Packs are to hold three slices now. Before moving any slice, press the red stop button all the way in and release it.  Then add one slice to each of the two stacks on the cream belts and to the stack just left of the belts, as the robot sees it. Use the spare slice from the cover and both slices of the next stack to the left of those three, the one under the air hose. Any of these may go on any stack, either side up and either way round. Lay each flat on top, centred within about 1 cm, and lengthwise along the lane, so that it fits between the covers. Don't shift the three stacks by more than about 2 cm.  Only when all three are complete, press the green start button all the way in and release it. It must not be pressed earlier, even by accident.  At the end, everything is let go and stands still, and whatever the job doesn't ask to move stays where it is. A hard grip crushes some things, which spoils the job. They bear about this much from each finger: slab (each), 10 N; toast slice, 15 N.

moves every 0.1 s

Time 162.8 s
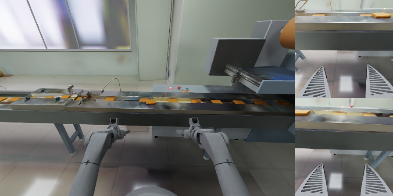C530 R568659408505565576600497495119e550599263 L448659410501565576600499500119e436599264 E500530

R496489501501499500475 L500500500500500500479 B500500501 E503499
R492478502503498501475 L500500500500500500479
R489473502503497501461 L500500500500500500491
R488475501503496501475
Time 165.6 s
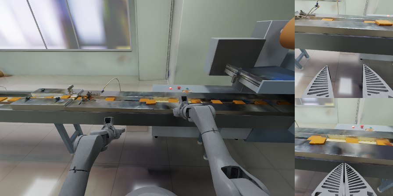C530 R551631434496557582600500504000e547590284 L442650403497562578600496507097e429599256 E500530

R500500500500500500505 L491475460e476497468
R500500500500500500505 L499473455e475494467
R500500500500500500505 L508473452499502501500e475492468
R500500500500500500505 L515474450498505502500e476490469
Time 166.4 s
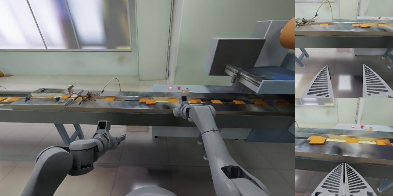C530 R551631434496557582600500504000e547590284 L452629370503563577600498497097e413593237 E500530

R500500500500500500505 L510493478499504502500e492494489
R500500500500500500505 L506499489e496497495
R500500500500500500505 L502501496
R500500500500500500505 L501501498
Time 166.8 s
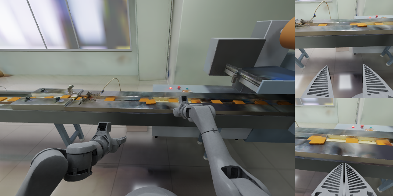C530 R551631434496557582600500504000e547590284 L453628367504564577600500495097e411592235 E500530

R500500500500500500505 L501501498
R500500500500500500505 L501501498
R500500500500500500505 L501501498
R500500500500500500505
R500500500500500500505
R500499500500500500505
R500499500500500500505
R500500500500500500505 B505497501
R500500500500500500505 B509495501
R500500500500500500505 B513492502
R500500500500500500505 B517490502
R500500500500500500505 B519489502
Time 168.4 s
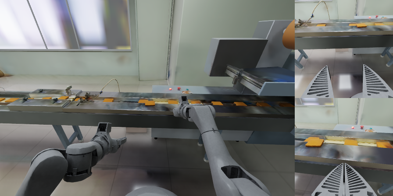C531 R552636435495557582600500506000e551594284 L456633365503564577600500496097e415596232 E500530

R500500500500500500505 B520488503
R500500500500500500505 B520488503
R500500500500500500505 B520488502
R500499500500500500505 B520488502
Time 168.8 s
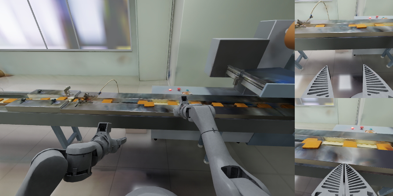C531 R552642434496557582600500505000e550600283 L455639365504564577600500495097e413602233 E500530

R500499500500500500505 B520489502
R500500500500500500505 B520489502
R500500500500500500505 B520489502
R500500500500500500505 B520488502
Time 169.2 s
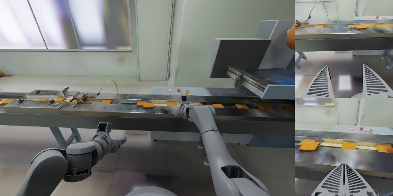C531 R552636433495557582600500506000e550594283 L455633364503564577600500496097e414596231 E500530

R500500500500500500505 B520488503
R500500500500500500505 B520488503
R500500500500500500505 B520488502
R500500500500500500505 B520488502
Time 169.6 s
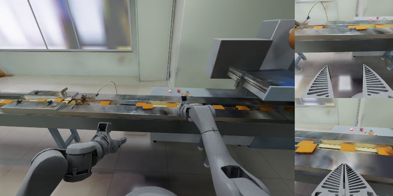C531 R549638433495557582600500506000e549596283 L453635363503564577600500497097e413598230 E500530

R500500500500500500505 B519488502
R500500500500500500505 B519489502
R500500500500500500505 B520489502
R500500500500500500505 B520489502
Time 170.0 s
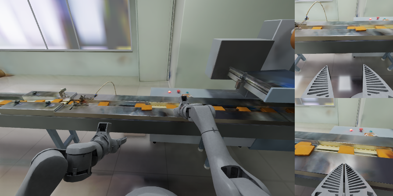C530 R550638436496557582600500505000e548596285 L453635367504564577600500495097e411598234 E500530

R500500500500500500505 B520488502
R500500500500500500505 B520488503
R500499500500500500505 B520488503
R500499500500500500505 B520488502
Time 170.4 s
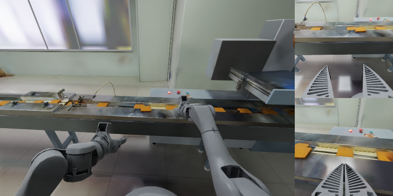C530 R552636435495557582600500506000e551594285 L456633365503564577600500496097e415596233 E500530

R500500499500500500505 B520488502
R500500499500500500505 B520488502
R500500499500500500505 B520488502
R500501499500500500505 B520489502
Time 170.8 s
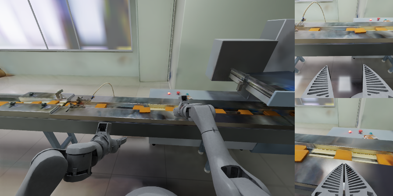C531 R553635435495557582600500505000e551593285 L457632366504564577600500496097e415595234 E500530

R500501499500500500505 B520489502
R500501499500500500505 B520489502
R500501500500500500505 B519488503
R500501500500500500505 B519488503
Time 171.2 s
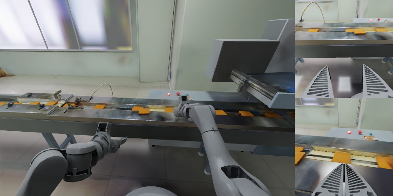C530 R554635436495557582600500506000e553593285 L458632366503564577600500496097e417595233 E500530

R500500500500500500505 B519488502
R500500500500500500505 B520488502
R500500500500500500505 B520488502
R500500500500500500505 B520488502
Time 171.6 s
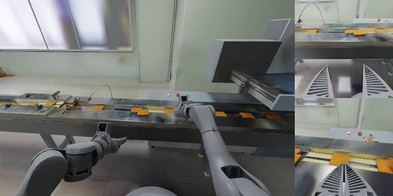C530 R555633435495557582600500506000e554591284 L459630365503564577600500496097e419593232 E500530

R500500500500500500505 B520488502
R500500500500500500505 B520489502
R500500500500500500505 B520489502
R500500500500500500505 B520489503
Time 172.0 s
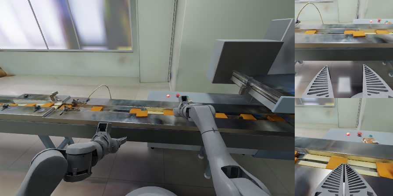C530 R553637432495557582600500505000e551595282 L457633363504564577600500496097e415597231 E500530

R500500500500500500505 B520488503
R500499500500500500505 B520488502
R500499500501500500505 B520488502
R500499500501500500505 B520488502
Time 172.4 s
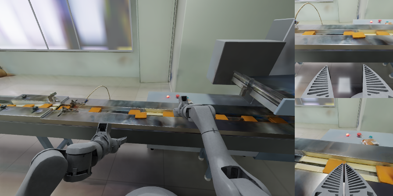C531 R552638434495557582600500505000e550596284 L456635365504564577600500496097e414598233 E500530

R500499500500500500505 B520488502
R500499501500500500505 B520488502
R500499501500500500505 B520488502
R500499501500500500505 B520489503
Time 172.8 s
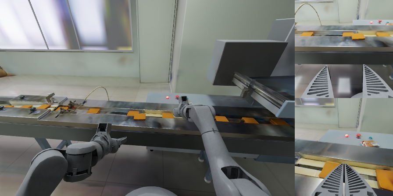C531 R553639434494557582600500507000e553597284 L457636364503564577600500497097e417599231 E500530

R500499501500500500505 B520489503
R500499500500500500505 B520489503
R500500500500500500505 B519488502
R500500500500500500505 B519488502
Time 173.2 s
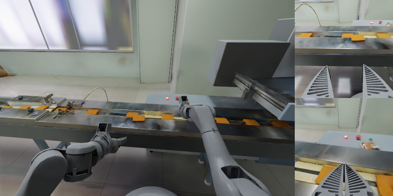C530 R555636439494557582600500507000e555594288 L459633368502564577600500497098e420596235 E500530

R500500500500500500505 B519488502
R500500500500500500505 B520488502
R500500500500500500505 B520488502
R500500500500500500505 B520488502
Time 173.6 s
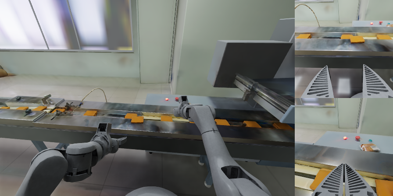C530 R552638435496557582600500505000e550597285 L455635366504564577600500495098e414599234 E500530

R500500500500500500505 B520488502
R500500500500500500505 B520488502
R500500500500500500505 B520489503
R500500500500500500505 B520489502
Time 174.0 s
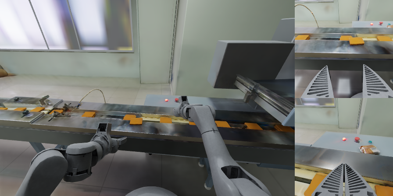C530 R553635437495557582600500506000e552593286 L457632367503564577600500496098e416595234 E500530

R500500500500500500505 B520489502
R500500500500500500505 B520488502
R500499500500500500505 B520488503
R500499500500500500505 B520488503
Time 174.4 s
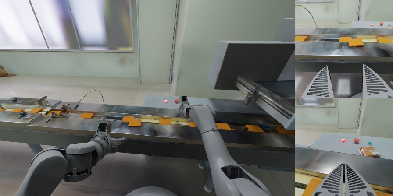C530 R553636434495557582600500506000e551594284 L456633365503564577600500496098e415596232 E500530

R500500500500500500505 B519488502
R500500499500500500505 B519488502
R500500500500500500505 B519488502
R500500500500500500505 B520488502
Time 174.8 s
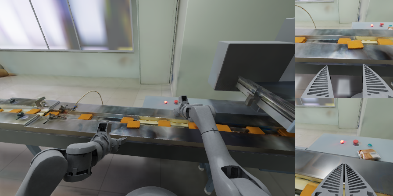C530 R554637436494556582600500507000e555596285 L459635365502564577600500497098e420598232 E500530

R500501499500500500505 B520488502
R500500499500500500505 B520488502
R500501500500500500505 B520489503
R500501499500500500505 B520489503
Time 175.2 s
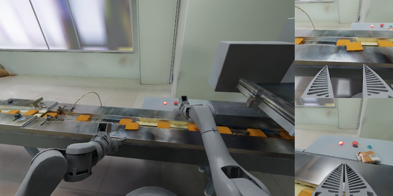C530 R554637438495556582600500505000e552595288 L458634369504564577600500496098e416597237 E500530

R500501499500500500505 B520489502
R500500500500500500505 B520488502
R500500500500500500505 B520488502
R500500500500500500505 B520488502
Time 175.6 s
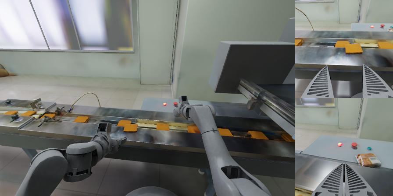C530 R553636432496557582600500505000e551594282 L456633364504564577600500495098e414596232 E500530

R500500500500500500505 B520488502
R500500500500500500505 B520488502
R500500500500500500505 B519488503
R500500500500500500505 B519488503
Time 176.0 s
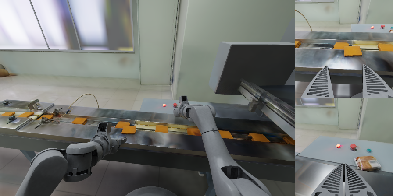C531 R554637435496557582600500505000e552596284 L458634366504564577600500495098e416598234 E500530

R500500500500500500505 B519488502
R500500500500500500505 B520488502
R500500500500500500505 B520489502
R500500500500500500505 B520489502
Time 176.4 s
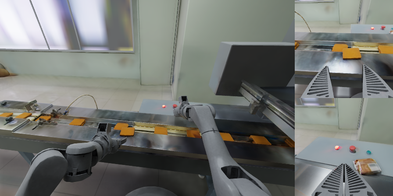C530 R555635438495557582600500505000e553594287 L458632369504564577600500496098e417596236 E500530

R500500500500500500505 B520489502
R500500500500500500505 B520488502
R500499500500500500505 B520488503
R500499500500500500505 B520488503
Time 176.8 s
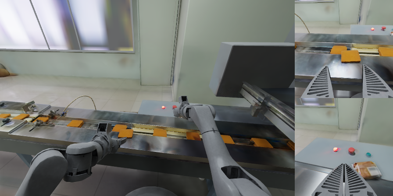C530 R552635435495557582600500506000e551593284 L456632365503564577600500496098e415595233 E500530

R500500500500500500505 B520488502
R500500500500500500505 B520488502
R500499500500500500505 B519488502
R500499500500500500505 B519488502
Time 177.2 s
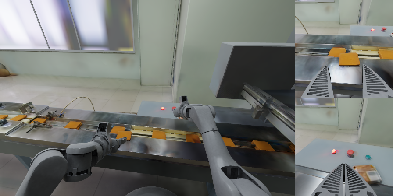C530 R557637432495557582600500505000e555596281 L460634363504564577600500496098e419597230 E500530

R500500500500500500505 B519488502
R500499500500500500505 B520488502
R500499500500500500505 B520488502
R500499500500500500505 B520488503
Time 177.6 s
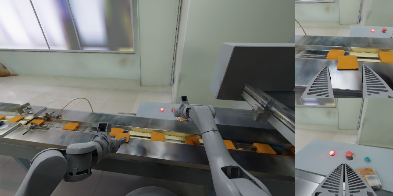C530 R554637437495557582600500506000e553595287 L458634367503564577600500497098e418597234 E500530

R500499501500500500505 B520488503
R500500501500500500505 B520489502
R500500500500500500505 B520489502
R500500500500500500505 B520489502
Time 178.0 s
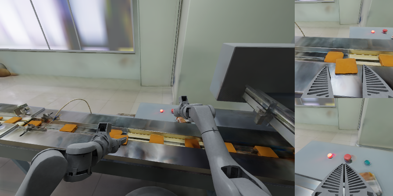C531 R553637434495557582600500506000e552596284 L457634365503564577600500496098e416598232 E500530

R500500500500500500505 B520488502
R500500500500500500505 B520488502
R500500500500500500505 B520488502
R500500500500500500505 B520488503
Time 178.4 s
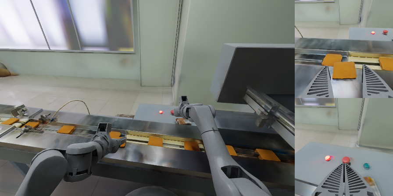C530 R547637435495557582600500506000e546595285 L451634365503564577600500496098e410597233 E500530

R500500500500500500505 B515491502
R500500500500500500505 B511493501
R500500500500500500505 B507495501
R500500500500500500505
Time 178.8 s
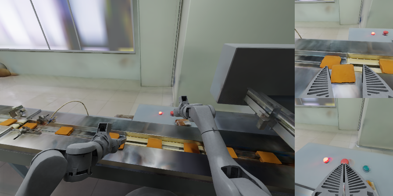C530 R551637436495557582600500506000e550595286 L455634366503564577600500496098e414597234 E500530

R500500500500500500505
R500500500500500500505
R500500500500500500505
R500500500500500500505
R500504511501500500505
R500508521501500500505
